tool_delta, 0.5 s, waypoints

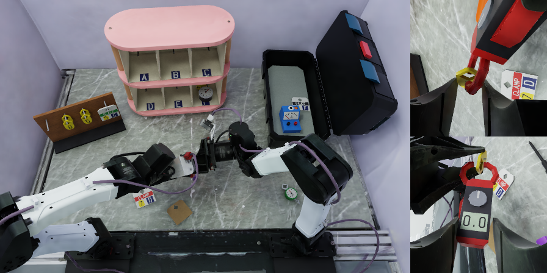R -39 835 395, -98 16 -7, 10 83 56, 37. L -140 845 397, 19 80 57, 30 50 -81, 27. Camera 961, 2 85 52, 100 -2 0

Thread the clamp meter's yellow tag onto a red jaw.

R500500500500500500463 L498500505498496500473
